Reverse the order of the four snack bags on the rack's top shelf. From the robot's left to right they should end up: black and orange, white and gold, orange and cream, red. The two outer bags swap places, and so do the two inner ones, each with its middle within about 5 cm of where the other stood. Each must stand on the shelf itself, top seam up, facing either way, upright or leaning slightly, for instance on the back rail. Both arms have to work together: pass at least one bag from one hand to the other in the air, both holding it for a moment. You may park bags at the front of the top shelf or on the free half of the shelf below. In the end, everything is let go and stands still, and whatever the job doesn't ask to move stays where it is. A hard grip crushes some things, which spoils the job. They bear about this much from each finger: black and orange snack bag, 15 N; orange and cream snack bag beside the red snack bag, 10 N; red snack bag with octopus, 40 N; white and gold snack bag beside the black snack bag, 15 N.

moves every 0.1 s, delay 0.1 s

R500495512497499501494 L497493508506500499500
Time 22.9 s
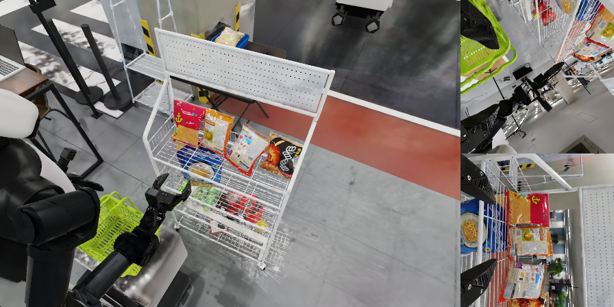C552 R447728403535509593594502465097e390692272 L368730378594513468492417444098e284691327

R499491524494499502494 L495486517512499498500
R499480534494498501484e525509506 L493484520514499498500
R499480536493498502487e534511509 L493485518513499498500e479496508
R497479535493497501491 L493486517512500498500e474494510
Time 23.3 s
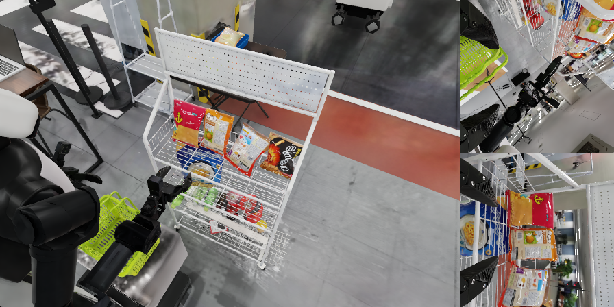C552 R448726413533521592594501466084e395695275 L366723386595515472491429430098e282691328

R497478536494497501486 L492488516512500499500
R499479536493498501489e532514531 L494487517513499498500
R500478537493498502491e538514536 L494486517513499498500e482495507
R498477538494496501485 L494486517512499499500e477493510
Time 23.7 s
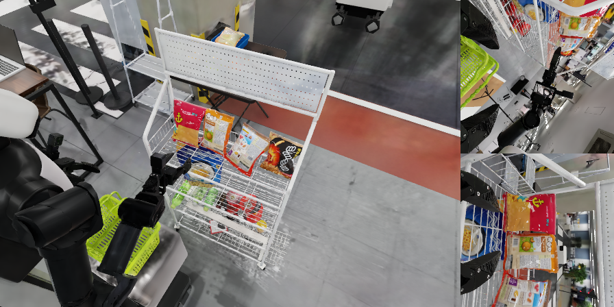C552 R447721426529534590595501469071e406700286 L364718392596516476489443419098e276690330

R499478538494497501488 L493487516512500499500
R500479537493498502491 L494486516512500498500
R499477538493498502486e530501558 L496486518512499498500e485496511
R500477538493498501488e531496559 L498485519513499498500e481494513
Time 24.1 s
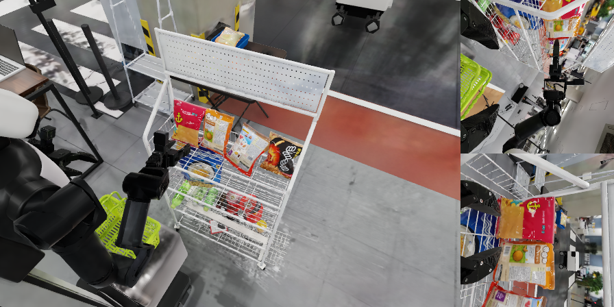C552 R446715440524545586596501472058e415702307 L362712400596518480489459410098e270688334

R501480537493498500491 L498487516512500499500
R500480538493498502487 L501485517512500499500
R499481538493498502489e517481561 L504483520513499498500
R502481534494499501492e518478553 L504484519513499498500e491499514
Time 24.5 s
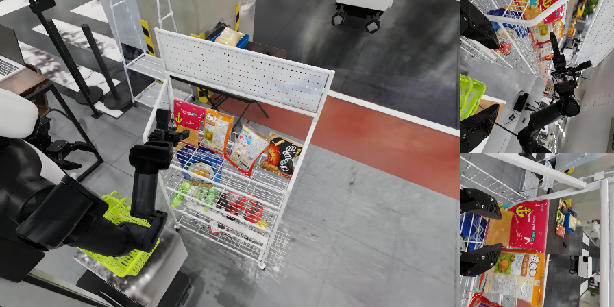C552 R445709454520555581597500475043e422698329 L363706406597519484488475404098e267688339

R503485527494499501491 L510483521513499498491e490500519
R500488523495498502494 L515481521514500498491
R501490517497499501495 L515483517512500498492
R501494509 L517485515510500498489
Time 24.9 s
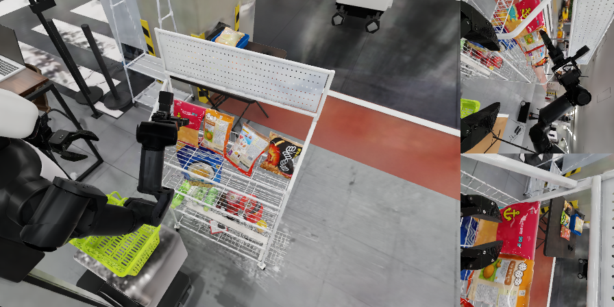C552 R445705462518561577597500477036e426692343 L367700414598519488489492401091e265689344

R500498503e512495501 L519487514509500499492
Re515496497 L519487513509500499494e501505520
R504501499 L516489511507500499500e499503517
L511492507505500499500
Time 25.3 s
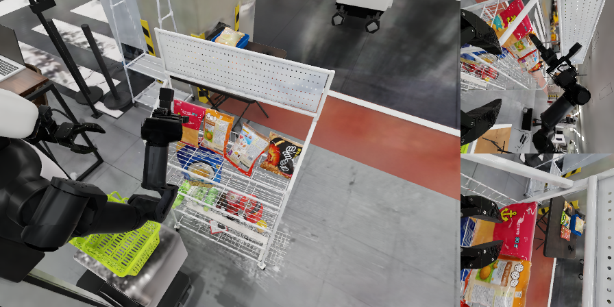C552 R446704464518561577597501477034e430690344 L374694420598518491490505401082e267692351

L509494506504500499500
Re513496497 L508495505503500499500
Re516496496 L507496505503500500500
R505502499 L506497504
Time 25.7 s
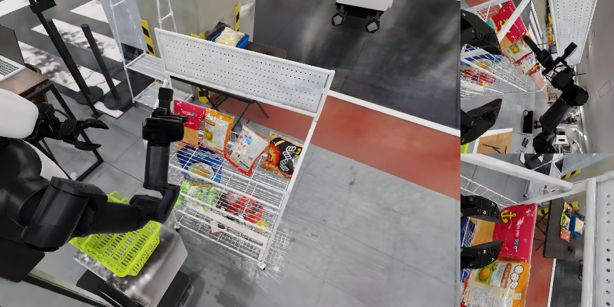C552 R446704464518561577597500477034e431690344 L377692422598517492490510401082e268693354

L505497503502500500500
R498500500 L505496503503500499500
Re517494496 L505496503
Re520493495 L504498504502500500500
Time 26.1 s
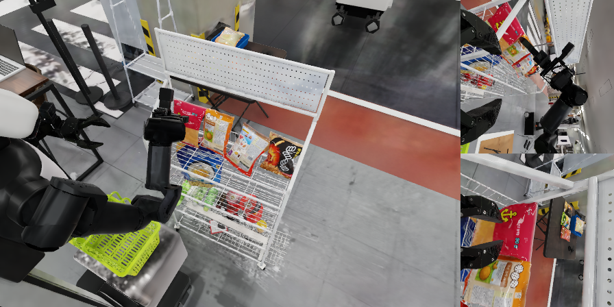C552 R445704464517561577597501477034e434689343 L379691423598517493490513401082e269693356

R503502499 L503499502
hold
R498500500
hold
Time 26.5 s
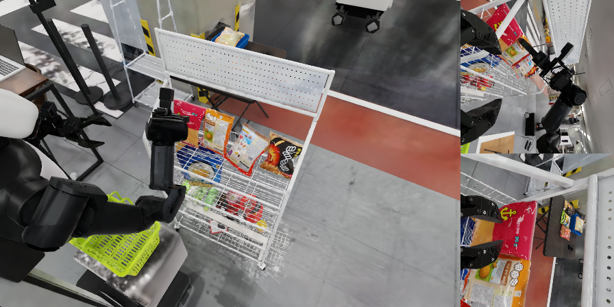C552 R445704464518561577597500477034e437688342 L380690424598517493490514401082e270694357

hold
hold
hold
hold
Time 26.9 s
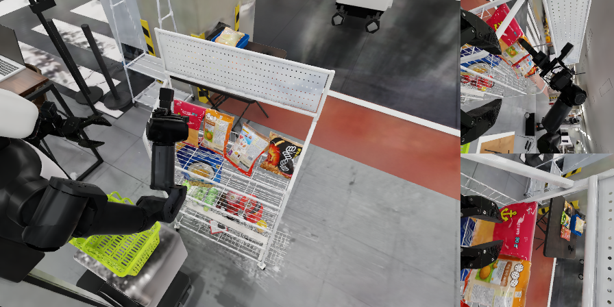C552 R446704464518561577597500477034e438688342 L380690424598517493490514401082e269694357

hold
hold
R503499512500500500491
R506499525500500500491
R507498533500499500479
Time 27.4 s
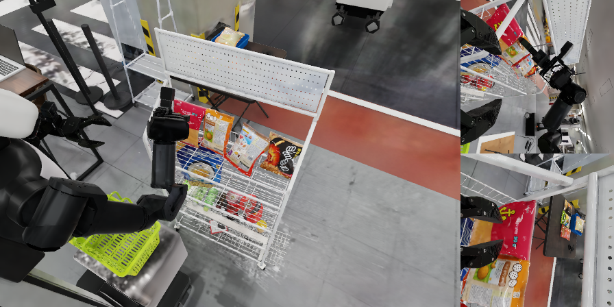C552 R447704467518561577597500477030e439686344 L380690424598517493490514401082e269694357

R507498536500499500483e516473523
R508498534500500500488e515472522
R511499533499500499490
R508500535499499500493
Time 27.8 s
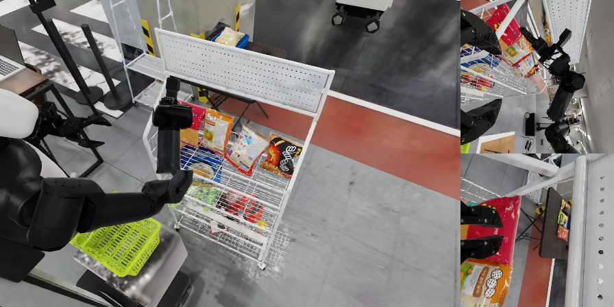C552 R451704482518562577597500477010e443676354 L380690424598517493490514401082e269694357

R505499531
R505502527500500500495
R505506527
R502512518e501483512
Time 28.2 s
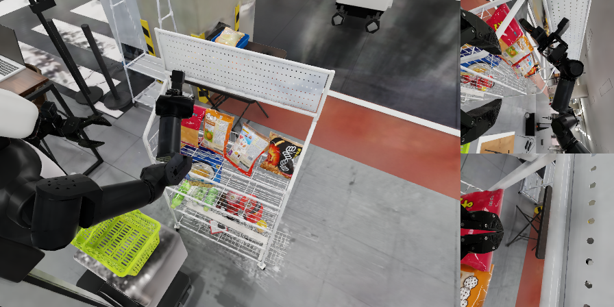C552 R454705494518561577597500477000e443668361 L380690424598517493490514401082e269694357

R500516507e504491504
R499513490
R493506479
R487503471
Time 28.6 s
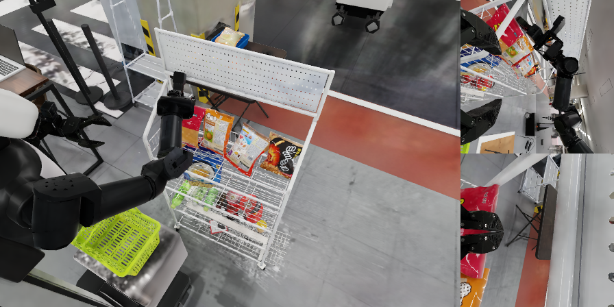C552 R453708494518561577597500477000e444667361 L380690424598517493490514401082e269694357

R487503466
R487503463
R488504463e511519469
R491504475e509511478
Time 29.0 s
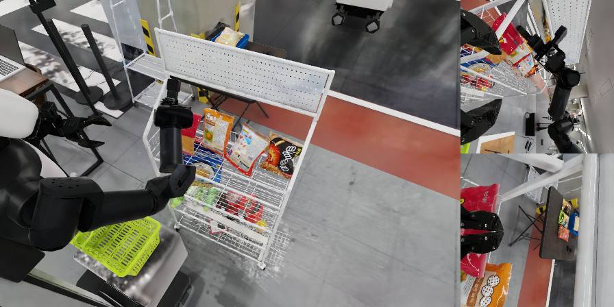C552 R449707481518561577597500477000e446675351 L380690424598517493490514401082e269694357

R491504474
R488503468
R491504474
R493504477
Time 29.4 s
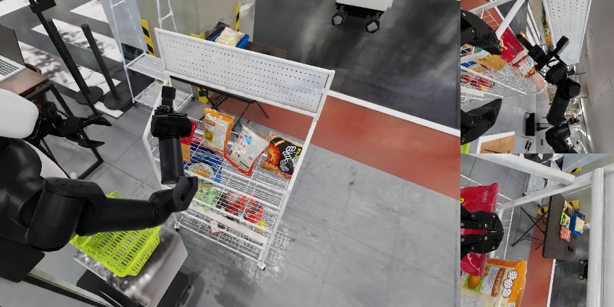C552 R446707470518561577597500477000e449680343 L380690424598517493490514401082e269694357

R492503474
R493496481497494498500
R496488491495488496500
R499480497494485495514
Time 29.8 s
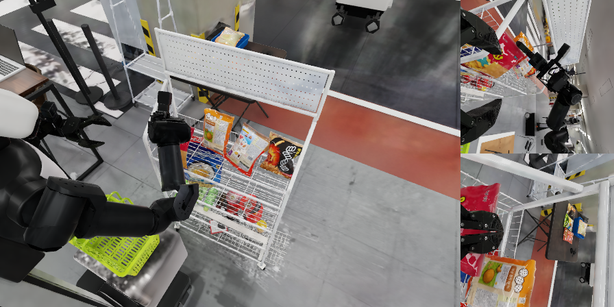C552 R442706462513564576599497485000e452679339 L380690424598517493490514401082e269694357

R499478498493484495506
R498486497493483494512
R499493496494483494507
R498500494493483494517e524462504
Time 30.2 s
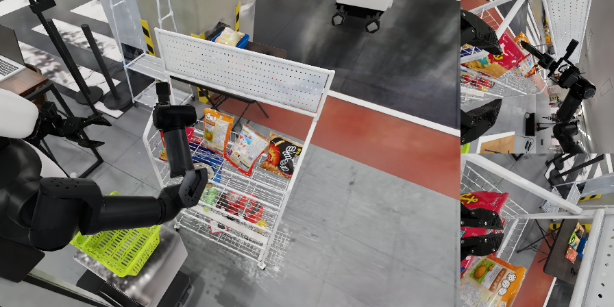C552 R441701460500571571599490510010e461667343 L380690424598517493490514401082e269694357

R498500494493484493514e522460505
R499499494493484493521
R498500494493483493515
R499500494493483493520
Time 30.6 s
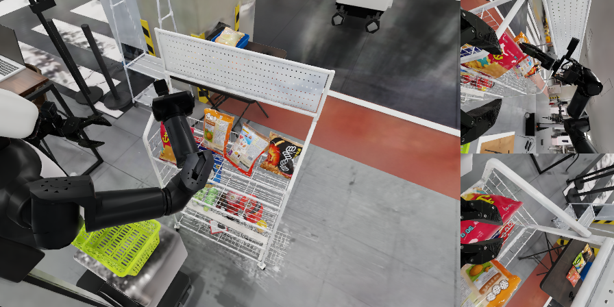C552 R439702458491577563594485532028e467655345 L380690424598517493490514401082e269694357

R498501493493483493514
R498501493493484493520
R498501493492483494515
R498500494492483494521
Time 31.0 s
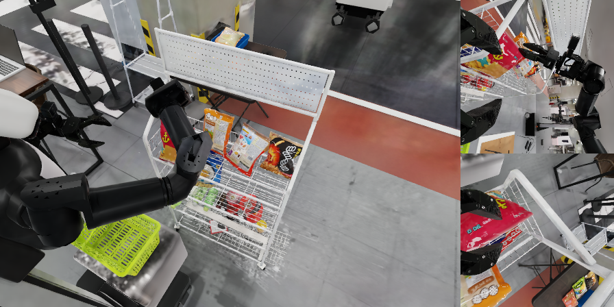C552 R437702455482585550580483558052e470641348 L380690424598517493490514401082e269694357

R500501494493484493515
R497501493493483493520
R497502493493483494515
R498501494493483494520
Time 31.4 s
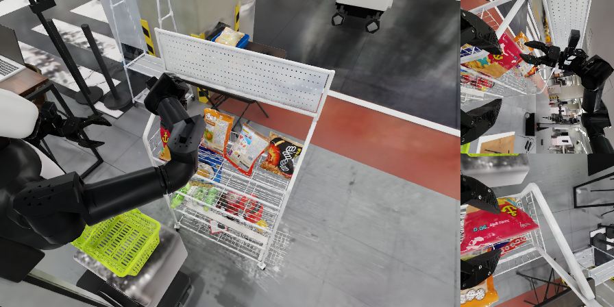C552 R436703452479590538564483575071e469633351 L380690424598517493490514401082e269694357

R498502493492483494515
R498501494494486494517
R499501495495489495511
R499501497497494498507
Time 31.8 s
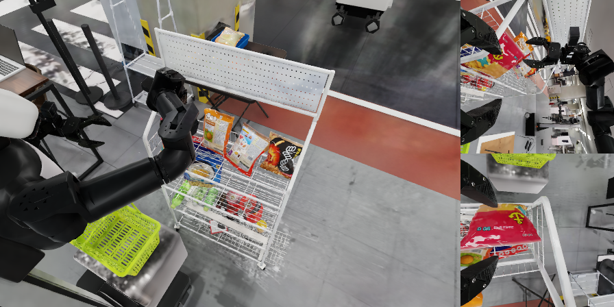C552 R435703449480595524544487589093e467627354 L380690424598517493490514401082e269694357

hold
hold
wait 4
R499512500499500500500
R499524500
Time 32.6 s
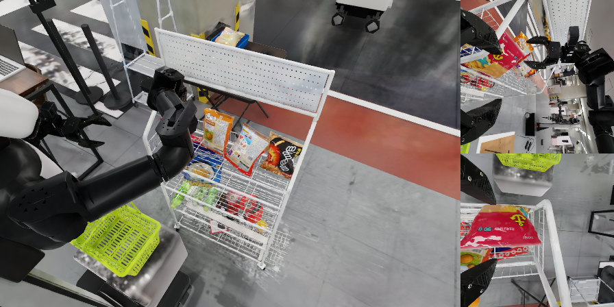C552 R435703449480595523542488590096e466627355 L380690424598517493490514401082e269694357

R499535500498500501500
R500538500497500501500
R500539500
R500539500498501501500
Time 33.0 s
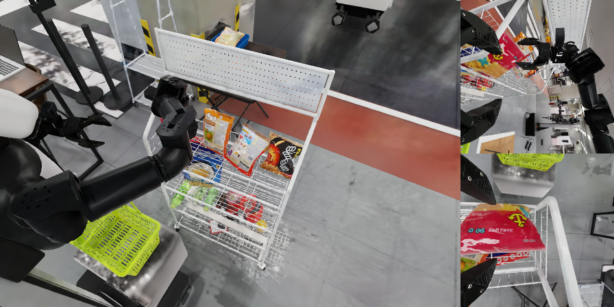C552 R435716450479596520542490590096e464632357 L380690424598517493490514401082e269694357

R499535500
R500531500498501501500
R495513491499500500492
R492498483499500500492
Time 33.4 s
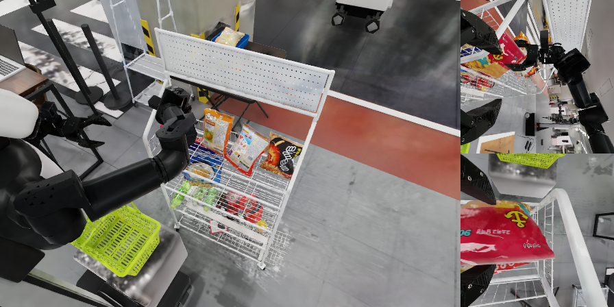C552 R435728449478596518543493590095e463637358 L380690424598517493490514401082e269694357

R489484480500500500482
R489479481501500500485e514495484
R489477483501499500474e512495485
R488477483501499501480
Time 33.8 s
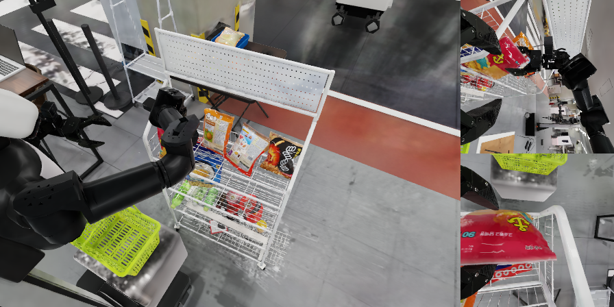C552 R432722441479596518543493590075e467636354 L380690424598517493490514401082e269694357

R489483483500499501477
R492487486501500500485
R495492493501500500460
R497495498500500500460
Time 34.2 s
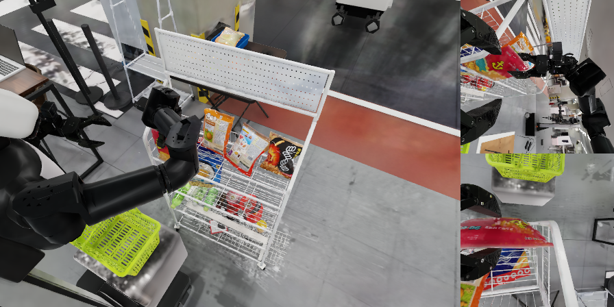C552 R428717435478596518543493590047e469634350 L380690424598517493490514401082e269694357

R499497501500500500460
R499498501500500500466
R500497500501500500466
R499496500501500500466
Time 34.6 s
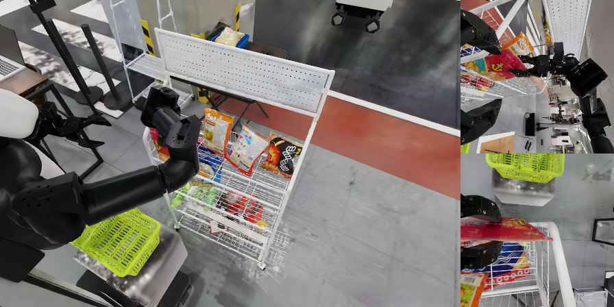C552 R428716435478596517543493590035e470633350 L380690424598517493490514401082e269694357

R500486503
R502476507
R502471509
R502473509
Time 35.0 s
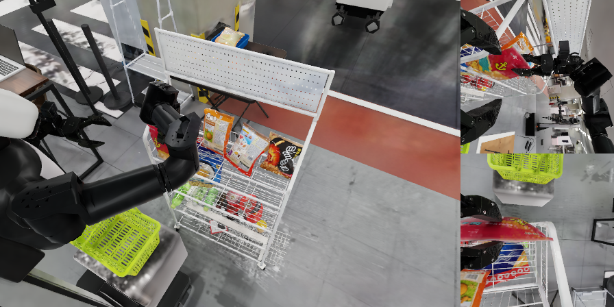C552 R429711436478596517543493590035e470631350 L380690424598517493490514401082e269694357

R501484505
R501493503
hold
hold
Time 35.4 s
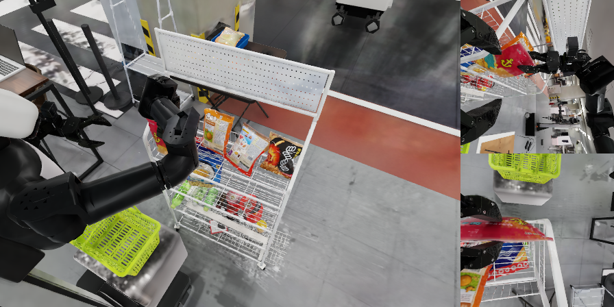C552 R429706437478596518543493590035e471628349 L380690424598517493490514401082e269694357

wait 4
R500491492502496500490
R500483484505491499490
R500478477507488498490
R498477473508486498490
R499484481505491498490
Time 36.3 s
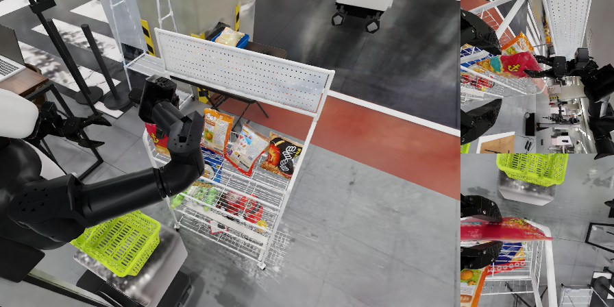C552 R429699431477595522531485594035e475625342 L380690424598517493490514401082e270694357

R499484481505491498490 L513502499
R498480477507488498490 L526505499
R500485482505491498490 L521503497
R500490488503494499490 L523503497
